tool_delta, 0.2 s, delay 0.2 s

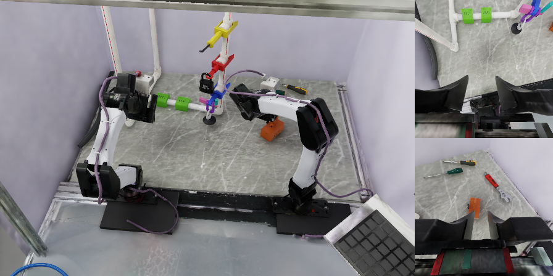R 246 989 1045, 62 39 68, 78 -17 -60, 35. L -237 934 966, 22 69 69, 95 1 -31, 69. Camera 1165, -1 74 68, 100 1 0

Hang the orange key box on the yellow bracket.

R466482513496513518499 L500500500500500500500
